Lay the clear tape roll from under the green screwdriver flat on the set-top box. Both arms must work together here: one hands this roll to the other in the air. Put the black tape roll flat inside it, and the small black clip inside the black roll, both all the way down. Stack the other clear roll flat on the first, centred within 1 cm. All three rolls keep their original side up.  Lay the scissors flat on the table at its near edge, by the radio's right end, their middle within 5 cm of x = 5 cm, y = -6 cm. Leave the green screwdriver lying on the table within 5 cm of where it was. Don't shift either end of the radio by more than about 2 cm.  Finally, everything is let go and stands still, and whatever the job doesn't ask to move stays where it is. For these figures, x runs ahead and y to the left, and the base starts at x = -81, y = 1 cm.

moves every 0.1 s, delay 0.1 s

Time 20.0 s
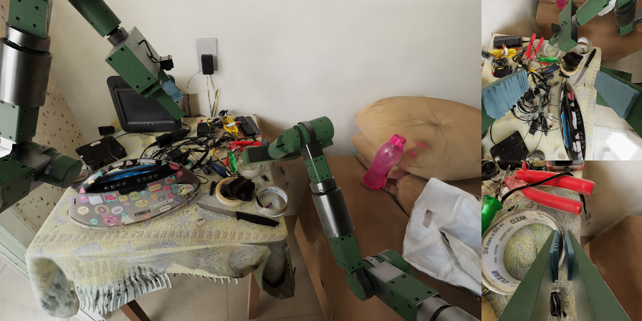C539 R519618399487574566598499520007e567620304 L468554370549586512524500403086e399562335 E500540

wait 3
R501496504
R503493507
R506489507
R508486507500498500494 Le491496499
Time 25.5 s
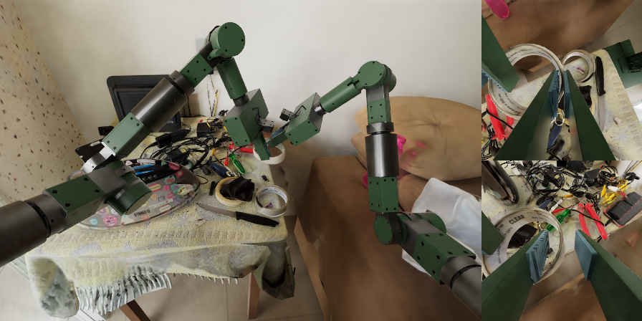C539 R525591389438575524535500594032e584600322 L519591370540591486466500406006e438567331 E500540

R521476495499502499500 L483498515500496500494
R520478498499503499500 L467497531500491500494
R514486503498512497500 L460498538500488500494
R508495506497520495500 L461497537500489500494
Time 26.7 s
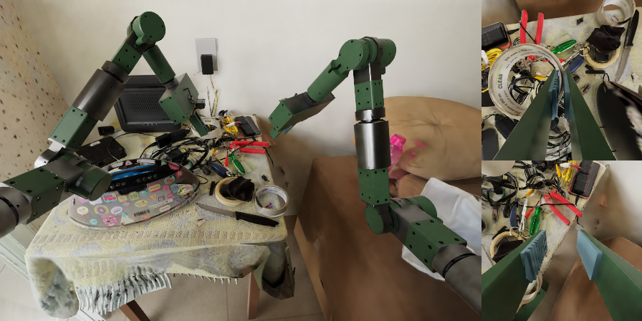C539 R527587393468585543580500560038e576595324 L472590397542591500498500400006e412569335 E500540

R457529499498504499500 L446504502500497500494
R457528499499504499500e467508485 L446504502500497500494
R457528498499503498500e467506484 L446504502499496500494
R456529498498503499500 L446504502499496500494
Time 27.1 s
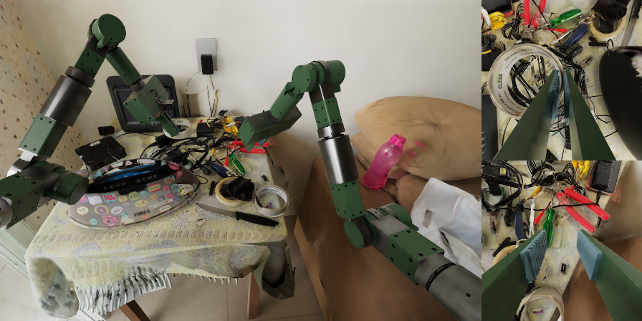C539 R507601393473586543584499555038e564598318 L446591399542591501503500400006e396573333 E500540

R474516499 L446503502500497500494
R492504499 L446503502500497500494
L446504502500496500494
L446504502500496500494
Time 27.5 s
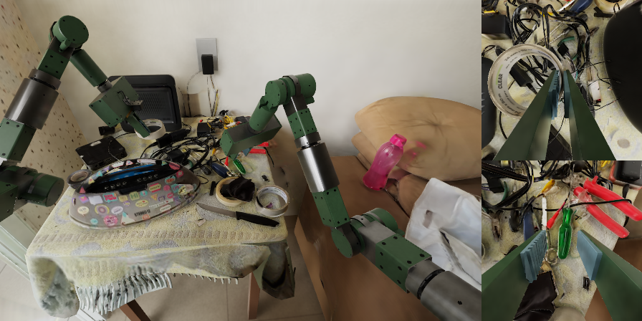C539 R500606392474587542584500554038e558599315 L427592400542591503507500400006e385574331 E500540

L446504502500496500494
L446503502500496500494
L446503502500496500494
L446503502500496500494
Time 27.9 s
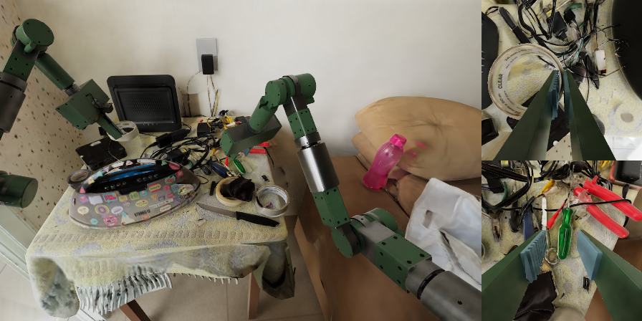C539 R500606392474587542584500554038e558599315 L404595400541591505512500401006e373573327 E500540

L449507502500497500494
L453511502500497500494
L472521501
L489529500
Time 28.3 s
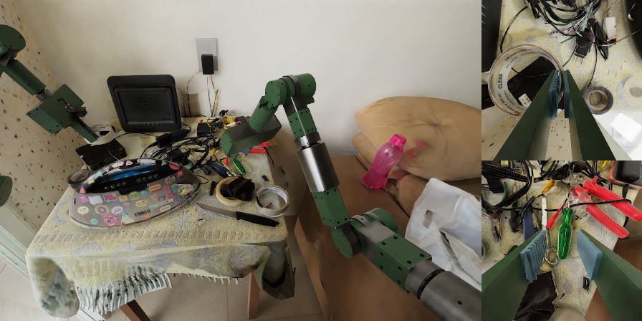C539 R500606392474587542584500554038e558599315 L384599401541591507517500401006e364571323 E500540

L497527500
L499521500
L500515499
L500511499
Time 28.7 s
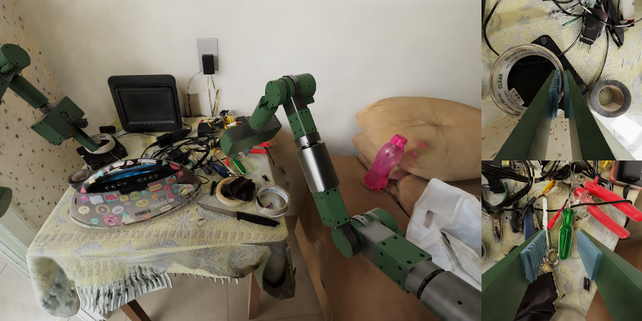C539 R500606392474587542584500554038e558599315 L383609401541591507517500401006e363576321 E500540

L500506500
hold
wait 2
L500500500500500500524
L500500500500500500524
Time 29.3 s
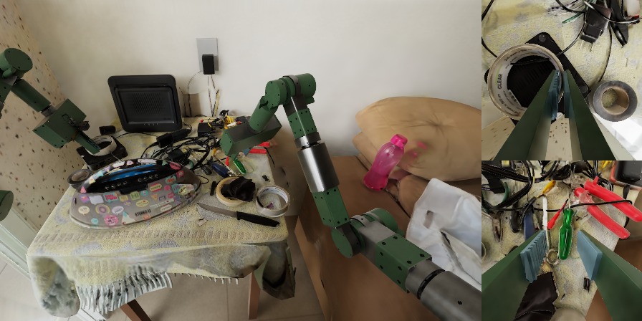C539 R500606392474587542584500554038e558599315 L383610402542591508517500401011e363577321 E500540

L500500500500500500514
hold
hold
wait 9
R489502507498499503478 L500480499
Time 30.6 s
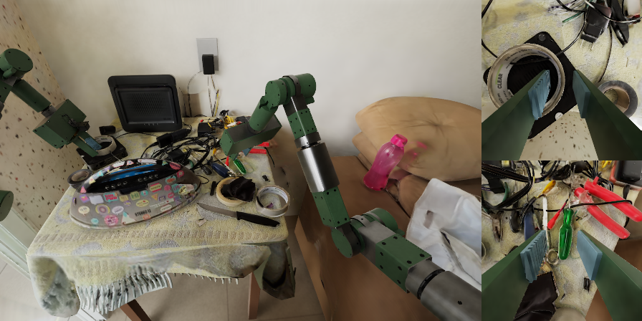C539 R500606392474587542584500554038e558599316 L383610402542591507517500401030e363577321 E500540

R478504514497498506478 L499460499
R474504517496498507491 L498465493498493503500
R474504517496497507500 L498480487496485507500
R475505515497497508500 L497495482494481509470
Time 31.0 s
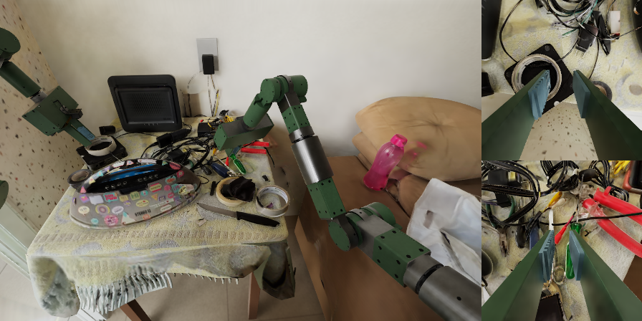C539 R491608400465586537583510555018e556594317 L383598399536593509528498404030e363574322 E500540

R476507514497498509500 L496502480493480510470
R484513510497498505500 L495505479493479511485
R493517505 L496505478493479511500e490508492
R498510502 L496505478493479511500e488503492
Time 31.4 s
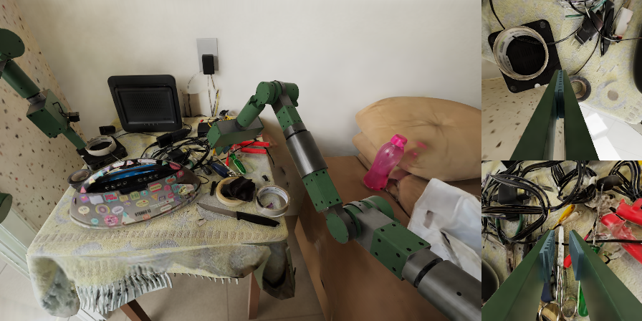C539 R485612404457584533580518557018e554591318 L381599391521597508554495416000e362579320 E500540

R499503500 L494505478493479511500
L496507480494480511500
L497510482494481510500
L499522489496489506500e486503490
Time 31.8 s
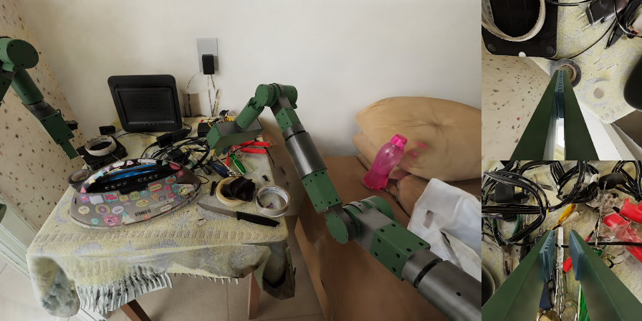C539 R484613404457584533580519557018e554591318 L378601382504600502579499438000e359581318 E500540

L500532495499498502500e478504484
L497520497
L499506499
hold
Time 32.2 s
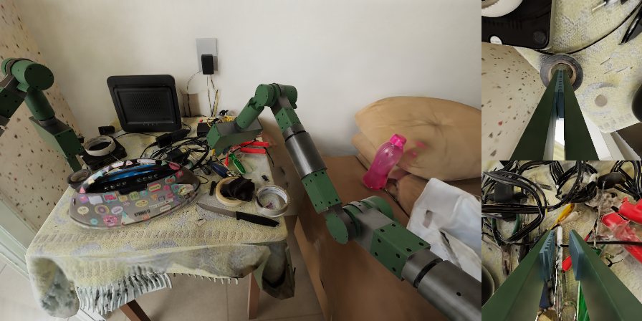C539 R484613404457584533580519557018e554591318 L378611380500600500582500442000e356583315 E500540

hold
L512499507
L524499515
L529499519
L528499519501499499500e514486513
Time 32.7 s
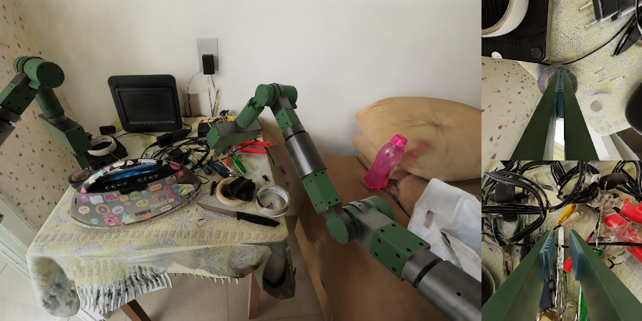C539 R484613404457584533580519557018e554591318 L384611384500600500582500442000e359582318 E500540

L516499511e505489507
L504498503
hold
hold
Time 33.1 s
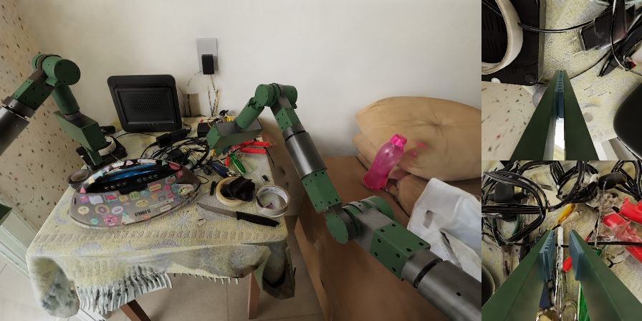C539 R484613404457584533580519557018e554591318 L391611388501600501582500443000e362579320 E500540

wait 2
L491500494
L483501488500501501500
L479501486
L480501486e477496486
L480501486e475493485
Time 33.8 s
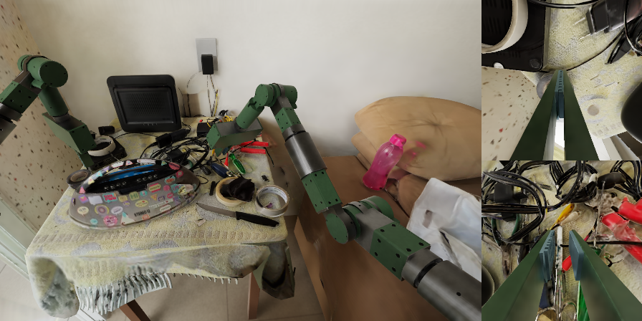C539 R484613404457584533580519557018e554591318 L384610383500600501582501442000e357580317 E500540

L479501486
L488501491
L496501497
hold
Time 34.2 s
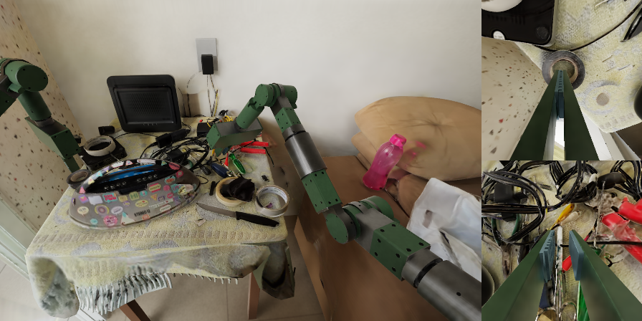C539 R484613404457584533580519557018e554591318 L377610379500600501582501443000e349579312 E500540

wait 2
R499501500
R498502500
R498502500500500499500
R497502500
R497502500
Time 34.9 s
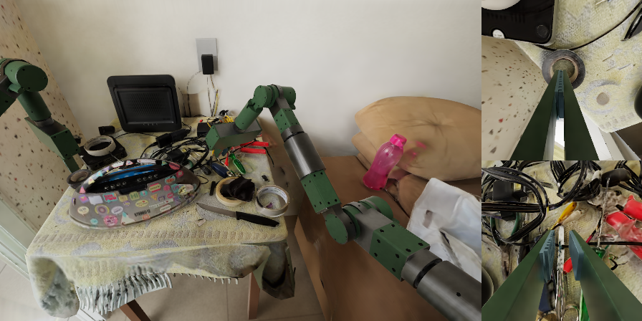C539 R483615404457585532580519557018e554591318 L377610379500600501582501443000e349579312 E500540

R498502499
R499503499
R499503500
R499503500
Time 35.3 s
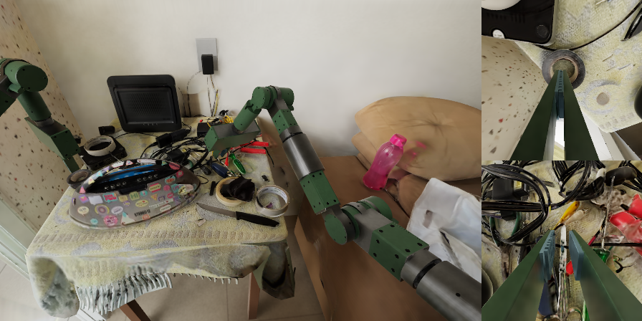C539 R482615404457584532580518557018e553591317 L377610379500600501582501443000e349579312 E500540

R500504500
R500504500
R500504500
R500504500
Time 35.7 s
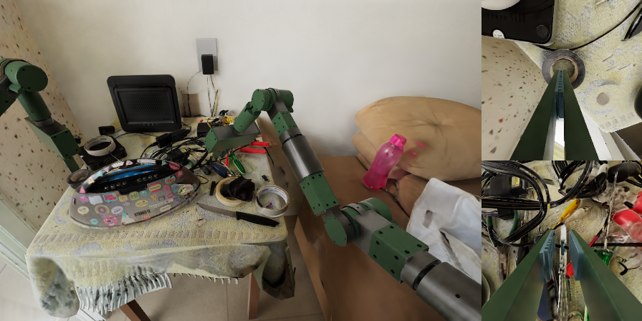C539 R482617404457584532580519557018e553592317 L377610379500600501582501443000e349579312 E500540

R500504500
R500504500
R500504500
R500504500
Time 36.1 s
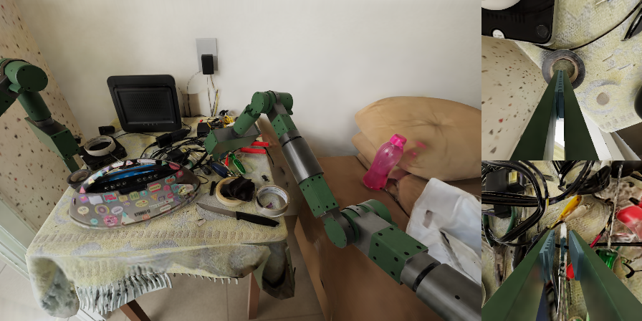C539 R482618404457584532580519557018e553592317 L377610379500600501582501443000e349579312 E500540

R500503500
R500504500
R500504500
R500504500
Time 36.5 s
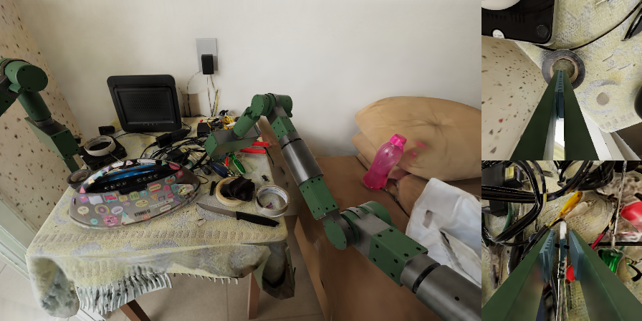C539 R482620404457584532580519557018e553593316 L377610379500600501582501443000e349579312 E500540

R500504501
R500500500
R500500500
hold
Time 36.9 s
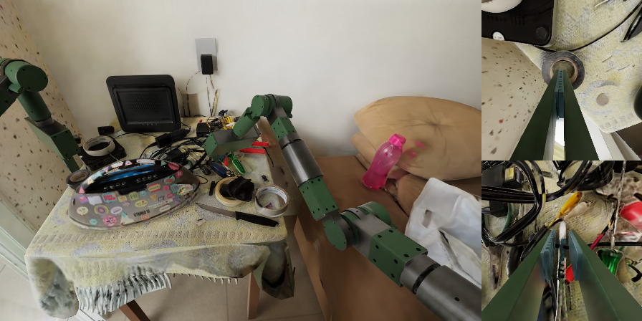C539 R481620404457584533580519557016e553594316 L377610379500600501582501443000e349579312 E500540

R501500500
R501499499
hold
R500501500500500500484 L502509499499500500500
R500501500500500500484 L503517499
R500500500500500500492 L502518499
R500500500500500500492 L501515499e494500495
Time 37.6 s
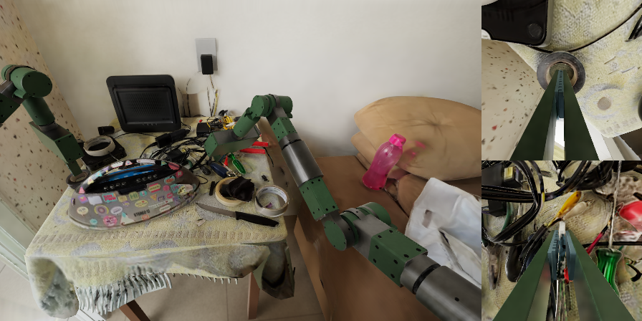C539 R482620404457584533580519557009e553594316 L378615379500600500582500443000e349580311 E500540

R500500500500500500492 L500513500e493497495
L499510500
L500505500500500500523
L500502499500500500523
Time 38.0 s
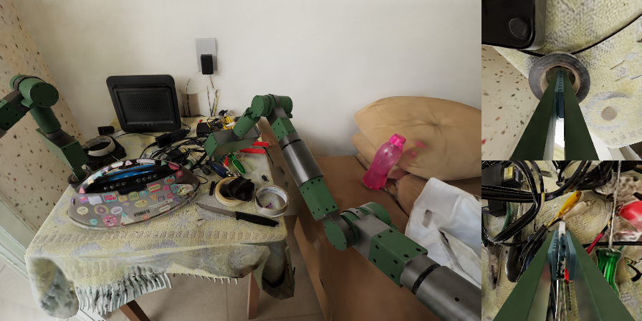C539 R482620404457584533580519557009e553594316 L379620379500600500581500442005e348581310 E500540

L500500500500500500513
hold
hold
hold
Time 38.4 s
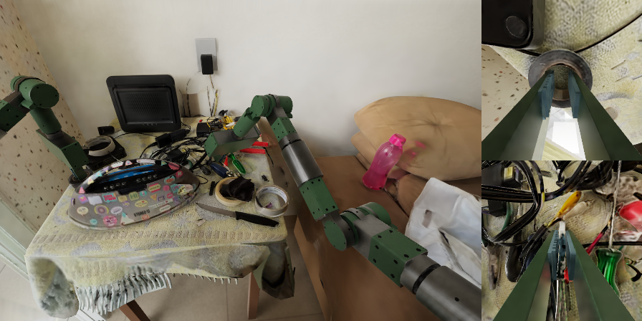C539 R482620404457584533580519557009e554594316 L379620379500600500581500442018e348581310 E500540

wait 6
R502492497 L500491500
R503485495 L500483500
R507481491 L500468501
R510479487 L500456502
R511468483503496497492 L501461514501492500500
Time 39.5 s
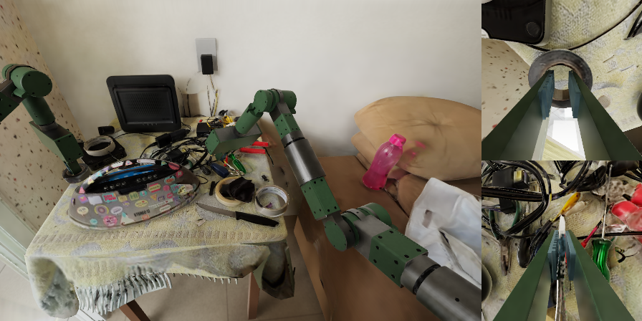C539 R484614401457584532580518558009e554594316 L378611378500600499582500442018e349577312 E500540

R512458481505493493492 L502472525502485500500
R504466469507486494492 L503485534502480499500e520480519
R496478457507480495492 L503493540502476499500e524482520
R491492449506478496492 L503496542503475500500
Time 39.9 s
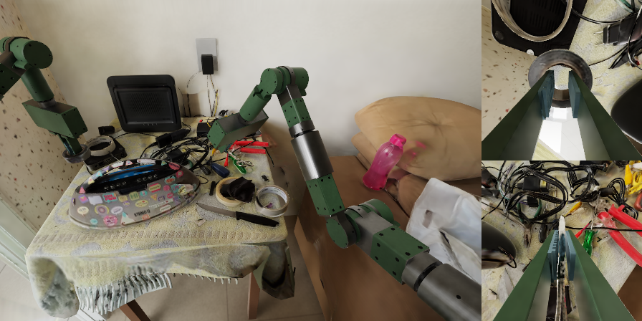C539 R487600390459585533571507570009e555594316 L378602389500600501593500464018e356568319 E500540

R488497446506477497492 L504496543503475500500
R487501444506476497492 L504498542503476499500
R487500444506476498492e504515492 L504499540503476499500
R487500444505477498492e504512495 L502508524501486500500e529496513
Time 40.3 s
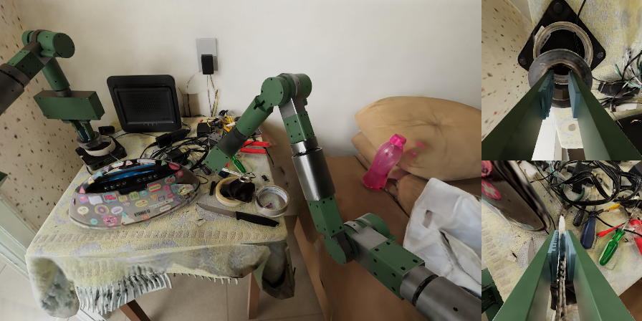C539 R482599367453584526542496591009e554601312 L379601407500600505600500501018e368561327 E500540

R488500445506477497492 L502515508e516511505
R484504449506478497492 L502512501
R480508453505479497492 L500504500
R474518467502488498492
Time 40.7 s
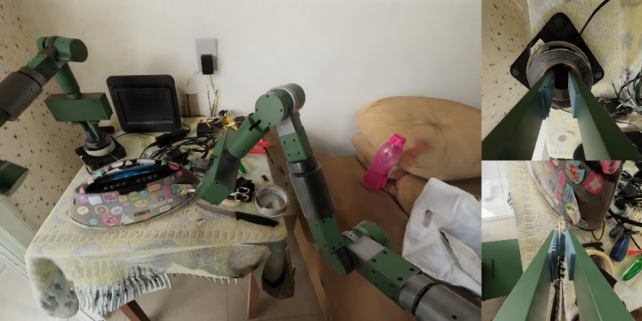C539 R476600345450585516510487599009e554606309 L380606411499600505600500509018e375562330 E500540

R469526479500497500492e496510490
R474530488e502512492
R481532493 Le506505502
R491528497 Le507506502
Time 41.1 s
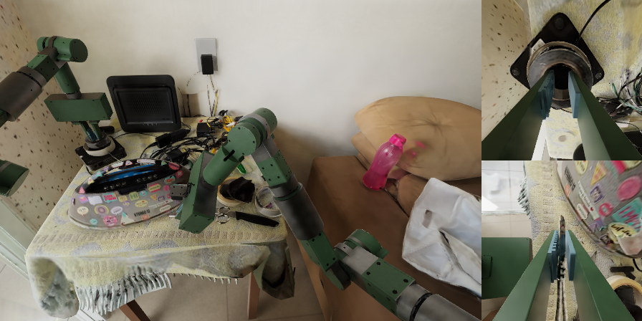C539 R464610336449585513502486599009e552611304 L380605411499600506600500509018e375562330 E500540

R498523499
R500515500
R500510500e509503503
R500505500e508500505
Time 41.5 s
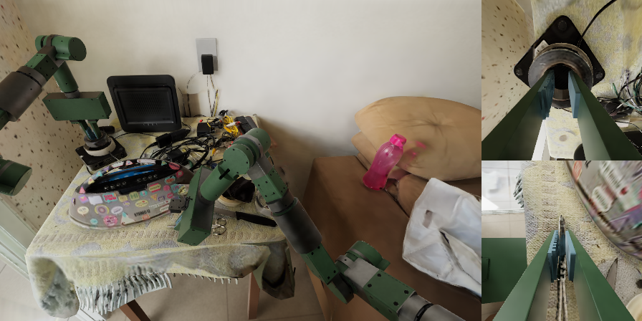C539 R463619336449585513502486599009e554616301 L379605412499600506600500509018e376562330 E500540

hold
hold
hold
hold
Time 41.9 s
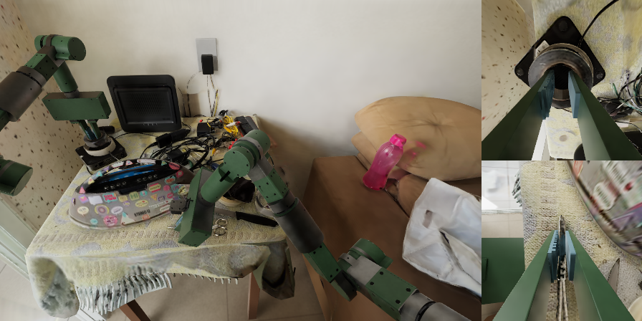C539 R463620336449585513502486599009e555616302 L379605412499600506600500509018e376563330 E500540

R500499500500500500516 L501503500
R500500500500500500516 L501507499
R500500500500500500509 L500510499
L500512500
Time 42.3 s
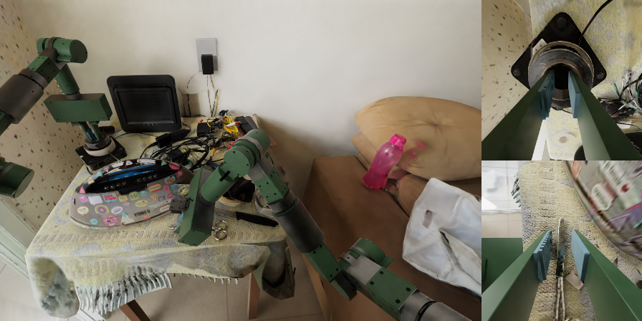C539 R463620336449585514502485599024e556615302 L380607411499600506600500508018e376564330 E500540

R500494500 L500513500
R500488500e501490510 L500513500
R500475500e498482514 L500510500e505511500
R500464500 L500508500e506510500
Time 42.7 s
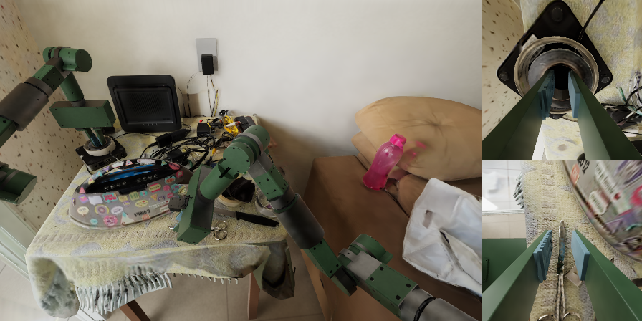C539 R463616336449585513503486599024e555613304 L380612411499600506600500508018e376568329 E500540

R499476500 L500505500
R499492500
R500500500 L500501500500500500496
hold
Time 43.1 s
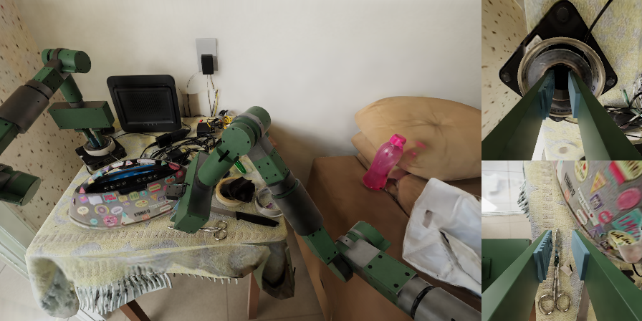C539 R463608336449585514503485599024e553608308 L379613412499600507600500509018e377569329 E500540

hold
hold
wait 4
L500494500
L500488500
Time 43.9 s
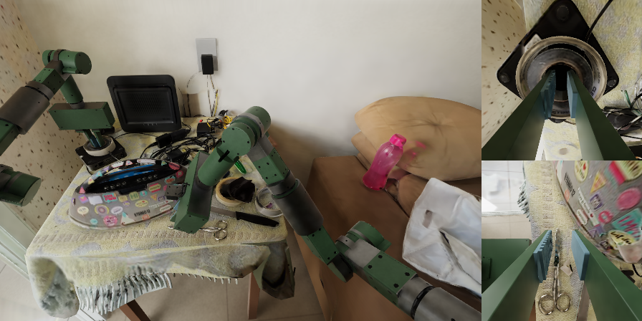C539 R463608336449585514503485599024e553608308 L379613411499600506600500509015e377569329 E500540

L500481500
L501474500
L500484500
L500495501
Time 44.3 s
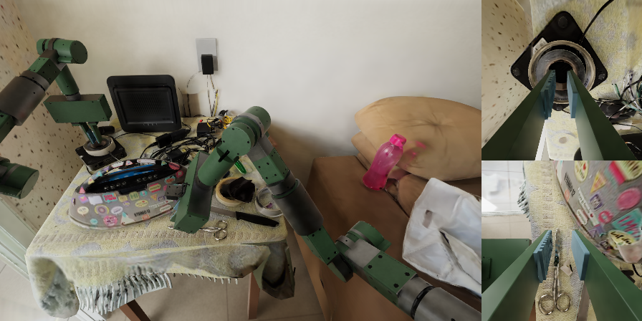C539 R463608336449585514503485599024e553608308 L379606411499600506600500509015e378565330 E500540

hold
hold
hold
hold
R516488500 L516490499501500500513
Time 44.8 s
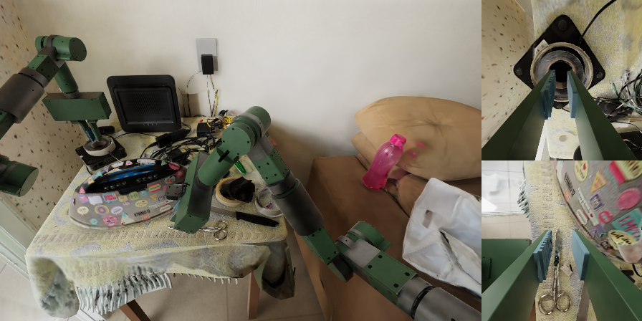C539 R463608336449585514503485599024e554608308 L379605411499600506600500509015e378564330 E500540

R533476500 L532480499502499500513
R546479501500503501500 L546483500503499500505
R553487501499507502500 L553489500504498501500
R556492502498508503500 L556491500504498501500
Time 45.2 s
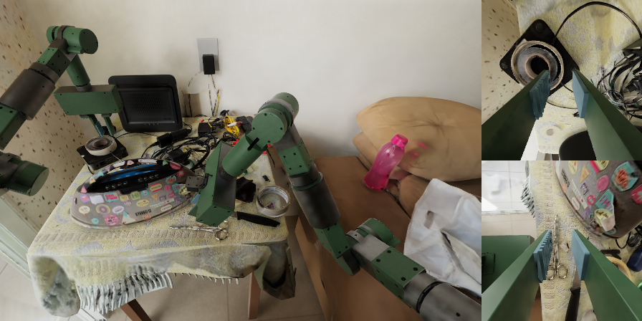C539 R478601336449584515506486599024e560608311 L394599411499600510599500511028e384565332 E500540

R556493501499507503500 L557492499503499500500
R556493501499507503500e539508507 L557492499503499500500e538506506
R556493501498508503500e542505508 L556492499503498501500e540505505
R557493501499508502500 L557492499503498500500
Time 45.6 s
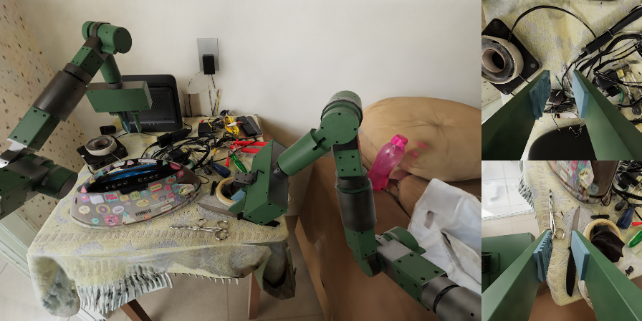C539 R501598336446582519517489598024e574613312 L418595411498599515599500514028e397568334 E500540

R557493501499507502500 L557491500504498500500
R556493501499507503500e547500505 L557492499504498501500
R556492501499508503500e554498505 L557493497503499501500
R558492501499508502500 L557495495503499500500
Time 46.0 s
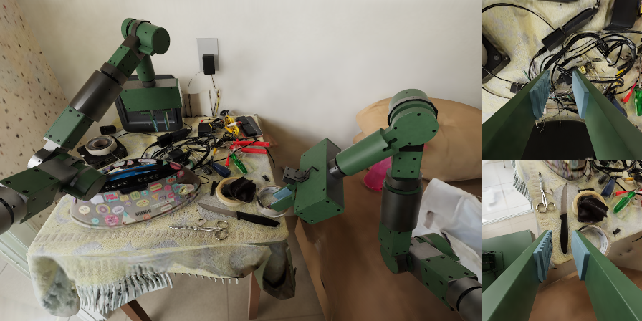C539 R525595335445581523528492596024e591614313 L441593410496598519598500518028e413568335 E500540

R557492501498507502500 L557497493504498500500
R556493501498507503500e555496495 L556500489502498500500e541502494
R557493501499508503500e564494492 L556503486501498499500e541500493
R558492501499508502500 L555506483499497497500
